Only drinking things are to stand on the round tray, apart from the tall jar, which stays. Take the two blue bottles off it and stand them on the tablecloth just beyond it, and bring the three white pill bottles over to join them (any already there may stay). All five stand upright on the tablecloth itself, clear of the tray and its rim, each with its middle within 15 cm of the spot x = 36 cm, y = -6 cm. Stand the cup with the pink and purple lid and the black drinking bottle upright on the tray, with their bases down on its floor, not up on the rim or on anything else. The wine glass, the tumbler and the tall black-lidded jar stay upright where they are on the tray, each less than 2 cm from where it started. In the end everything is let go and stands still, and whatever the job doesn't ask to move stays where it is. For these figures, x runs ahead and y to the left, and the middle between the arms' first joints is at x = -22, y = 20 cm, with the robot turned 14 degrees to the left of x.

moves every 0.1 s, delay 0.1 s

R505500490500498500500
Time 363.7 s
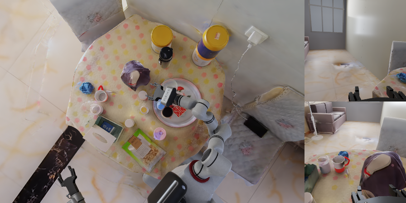C585 R488829297424557532538498593063e580813238 L373832185445528579581495558063e470819113

R510499480500496501500
R515500472500494502500
R517500468500493502500
R516500469499494501500
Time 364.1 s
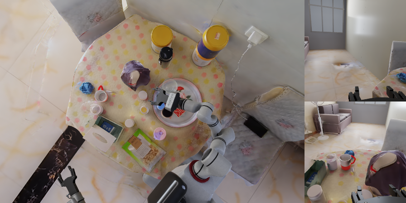C585 R493828286421555526529498596063e586813232 L373832185445528579581495558063e470819113

R515499470499494501500
R516498468500493502500
R517499467499492502500
R511500480499496501500
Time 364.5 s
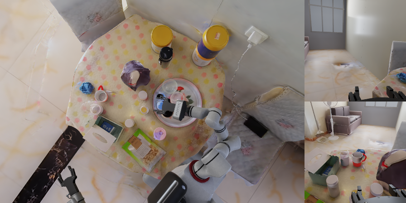C585 R499827275418553518520498598063e592813225 L373832185445528579581495558063e470819113

R510499480499496501500
R512498472500493502500
R516499467499492501500
R510499480499496501500
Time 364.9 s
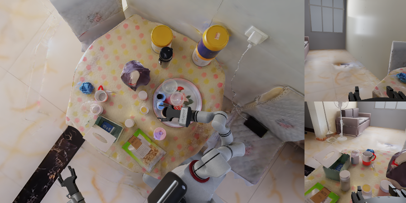C585 R505827263415552509510498600063e596811217 L373832185445528579581495558063e470819113

R509501480499496500500
R512502472499493500500
R515503466499492500500
R510501480499496500500
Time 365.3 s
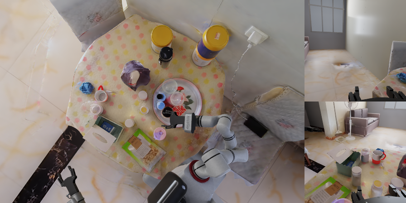C585 R509827253414552501500498600063e599810210 L373832185445528579581495558063e470819113

R509506481499496500500
R511512475500493499500
R513514472498493498500
R511520478499494497500
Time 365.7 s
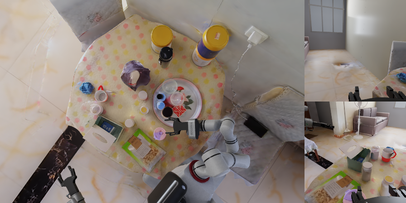C585 R513830245415553495493498600063e600808205 L373832185445528579581495558063e470819113

R510528481499494497500e502496487
R507525486499495497500e504495491
R506527493500496496500
R504533497500495496500
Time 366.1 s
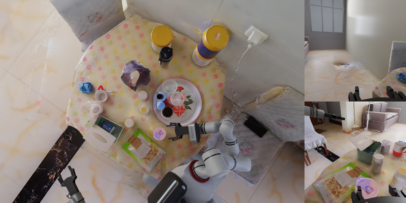C585 R516840238418556487484499599063e601807201 L373832185445528579581495558063e470819113

R503537498500494496500
R501535500500494496500
R500530502500496497500e501501511
R499524502500497498500e503499510
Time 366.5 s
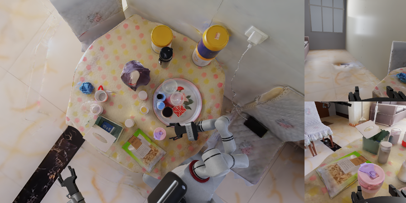C585 R518854237423561481476500597063e599809203 L373832185445528579581495558063e470819113

R501520503500497497500
R500514502
R500511501
R499510500501499499500
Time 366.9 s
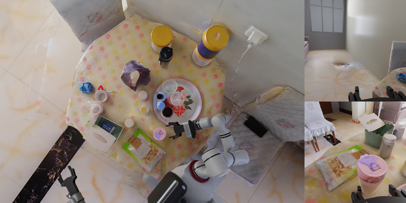C585 R518862238425563478472500596063e599809207 L373832185445528579581495558063e470819113

R498509500
R498508500e503498505
R499508500500499499500e504497505
R501507501
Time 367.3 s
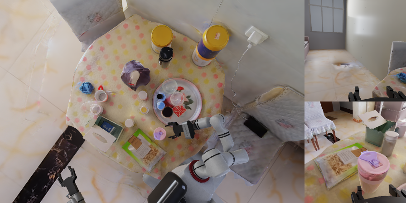C585 R517865238426563478471500596063e599810207 L373832185445528579581495558063e470819113

R500507501
R500506500
R499503500
hold
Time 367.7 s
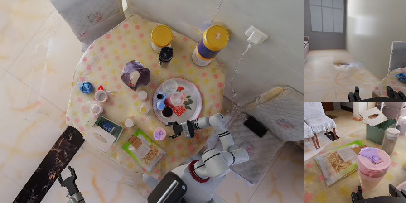C585 R517867238426564478471500596063e599810208 L373832185445528579581495558063e470819113

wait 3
R492505498
R485510497
R483511497
R486510497e496503505
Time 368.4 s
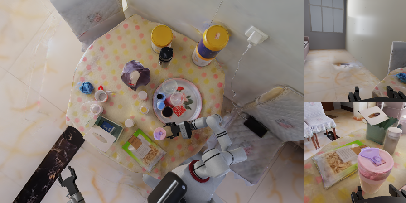C585 R513871237427564478471500596063e597811208 L373832185445528579581495558063e470819113

R489509497e500501505
R492508499
R495505500
R495503499
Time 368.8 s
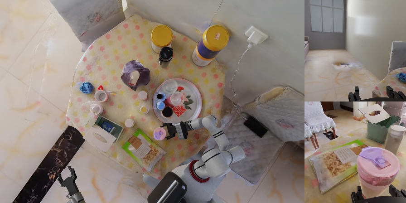C585 R509874236427564478471500596063e596812209 L373832185445528579581495558063e470819113

R495504498
R495505498e503498506
R495505499e505497508
R496504500
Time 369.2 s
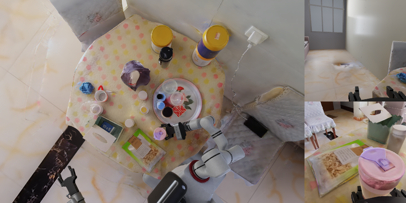C585 R507876235426564478471500596063e596812209 L373832185445528579581495558063e470819113

R497502500
hold
hold
hold
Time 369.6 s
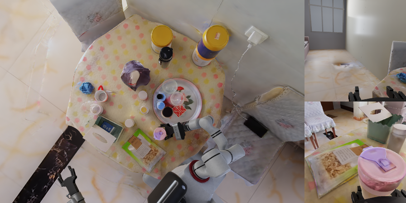C585 R506876235426564478471500596063e596812210 L373832185445528579581495558063e470819113

hold
R500500500500499500460
R500500500500499500460
R500500500500500500460
R501500500500500500460
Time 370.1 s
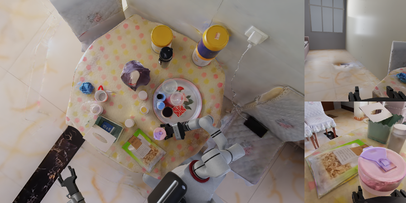C585 R506876235427564477470500595061e596812211 L373832185445528579581495558063e470819113

R501500500500500500460
R502492500
R503484500
R512477502500497500490
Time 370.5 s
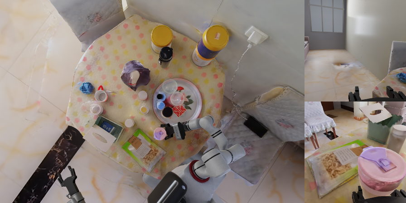C585 R506874235427564477471500596061e597811211 L373832185445528579581495558063e470819113

R522475503500495500490
R529478506500495500490
R531481506500495500490
R528484507500496500490
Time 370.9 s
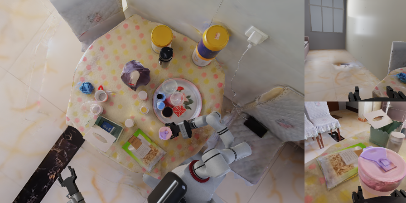C585 R517864238428564473464499593061e603806215 L373832185445528579581495558063e470819113

R527489511500496500490
R529493516499496500490
R527494517500496499490
R522495521500496500490
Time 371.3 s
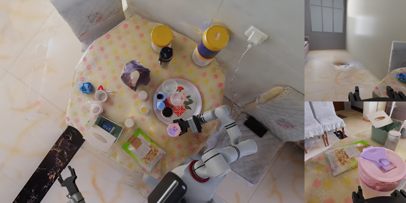C585 R529861243430564469459500591061e607801222 L373832185445528579581495558063e470819113

R521497526500496500490
R517498524
R511502525500498500490
R509508530499498501490
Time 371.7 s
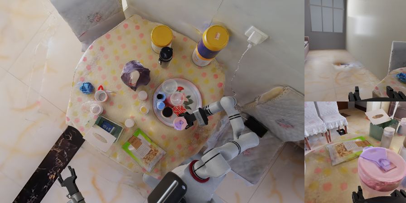C585 R536861253432565466456500590061e607798231 L373832185445528579581495558063e470819113

R504505521
R501507515
R501512515
R500510513
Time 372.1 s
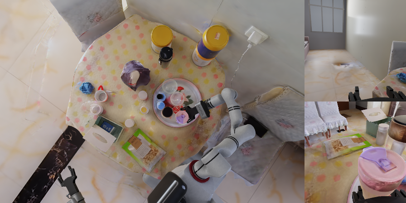C585 R538866262431564465455500589061e603798240 L373832185445528579581495558063e470819113

R499510505
R500512502
R499513501
R498510501
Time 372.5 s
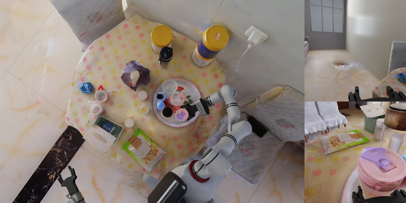C585 R538870264432564465455500589061e599799243 L373832185445528579581495558063e470819113

R498508500
R498507500
R498506500
R499506499
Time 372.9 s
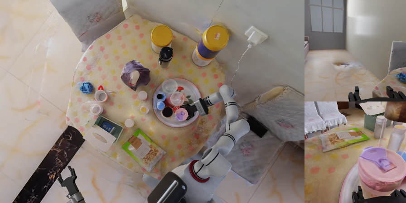C585 R538874264432564465455500589061e597800244 L373832185445528579581495558063e470819113

R499507499
R499505499
R498501500
hold
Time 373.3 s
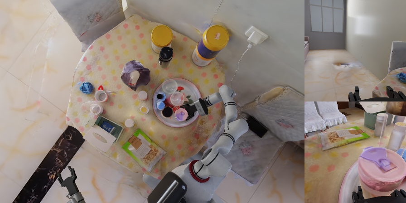C585 R538875264432564465455500589061e596800245 L373832185445528579581495558063e470819113

hold
hold
R499500500500499500514
hold
hold
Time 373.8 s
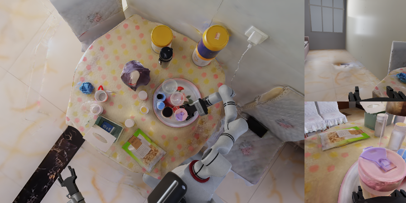C585 R538875264432564465454500589062e596800245 L373832185445528579581495558063e470819113

hold
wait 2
R503501501
R506502502
R508501504
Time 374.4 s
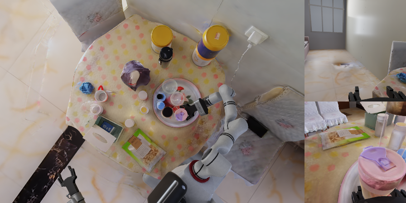C585 R539876264432564465454500589062e595800246 L373832185445528579581495558063e470819113

R509501505
R513493508
R517485510
R517482517501505500500
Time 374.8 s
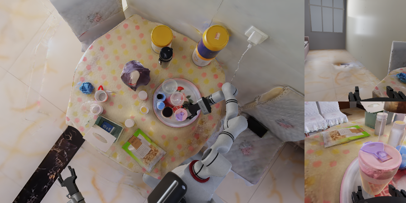C585 R545873267432564464454500589062e596797249 L373832185445528579581495558063e470819113

R515482522501509499500
R514484527500513499500
R512485531501516500500
R508490523501512500500
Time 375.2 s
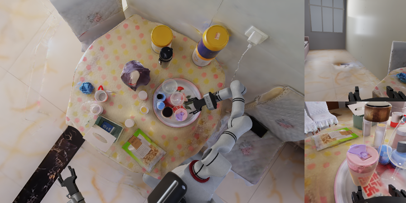C585 R549866278427564477470500596062e599793249 L373832185445528579581495558063e470819113

R507490523500512499500
R505487530500515500500
R505490525501511500500
R502491524501511500500
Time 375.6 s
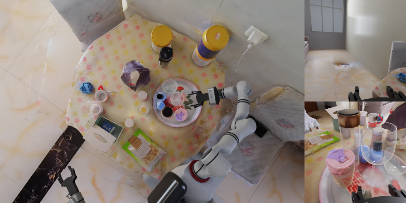C585 R552862287425565490487500599062e603792247 L373832185445528579581495558063e470819113

R499487531500515501500
R498489527501513501500
R495490525501512501500
R491488529500514501500
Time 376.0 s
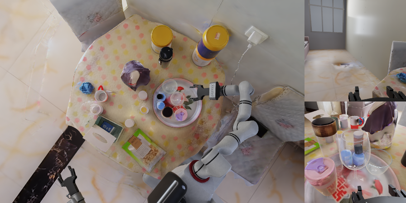C585 R550858299424564505507500600062e605791244 L373832185445528579581495558063e470819113

R492489526501512501500
R489489524501512501500
R485489526500515502500
R487490522502512502500
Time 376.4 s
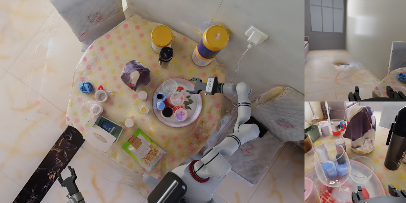C585 R545852310425563520526501596062e606793241 L373832185445528579581495558063e470819113

R487492521502512501500
R483490524501514502500
R484491520502511502500
R484493520502512502500
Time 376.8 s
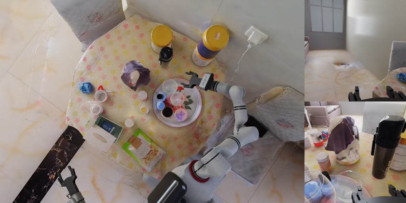C585 R538848319428560534543500590062e605796238 L373832185445528579581495558063e470819113

R481492524501514502500e492512497
R483492520502510502500e491510499
R485493518503508501500
R487495516502509501500
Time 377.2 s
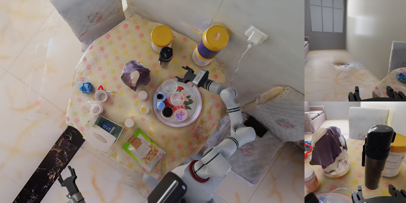C585 R532845327433558547558501582062e603799237 L373832185445528579581495558063e470819113

R487494514502507501500
R491496511502505501500
R494497507501503501500
R495499506501502501500
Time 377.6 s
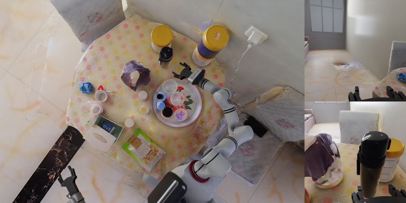C585 R528843332436556553564500577062e601800238 L373832185445528579581495558063e470819113

R495499506501502500500
R494499506
R494498506501502500500
R495498506
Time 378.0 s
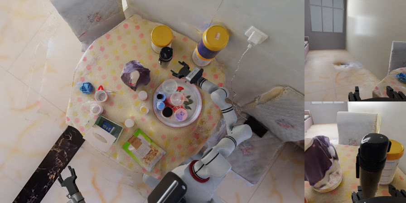C585 R526843334437555555566500575062e600801239 L373832185445528579581495558063e470819113

R495499505501502501500
R496499505
R498500502
hold
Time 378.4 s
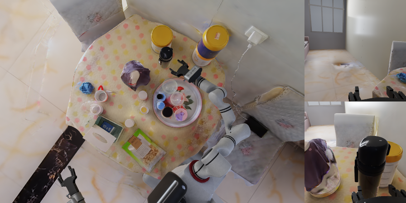C585 R525842336438554557568500574062e598801241 L373832185445528579581495558063e470819113

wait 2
R496504506500499500500
R492508511500498500500
R487509513
R486508512
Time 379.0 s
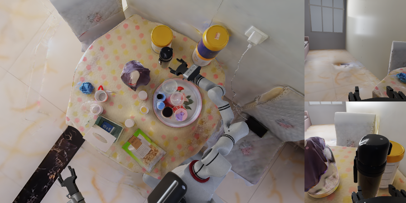C585 R523845339438554556567500574062e596802243 L373832185445528579581495558063e470819113

R487508510
R490507508
R493504505500499500500
R494503504
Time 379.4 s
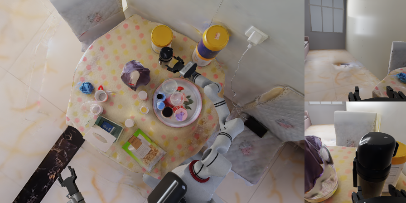C585 R519848343437554556566499575062e591802247 L373832185445528579581495558063e470819113

R495503504
R494503504
R494503503
R494503503
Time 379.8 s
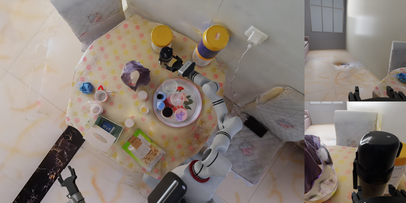C585 R517850344437554556566499575062e589802248 L373832185445528579581495558063e470819113

R496503503
R497501502
hold
hold
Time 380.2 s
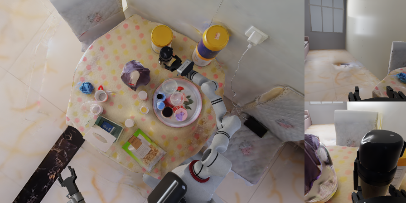C585 R516851345437555555566499575063e588803249 L373832185445528579581495558063e470819113

hold
hold
R499500500500500501460
R499500500500500501460
R500500500499500500460
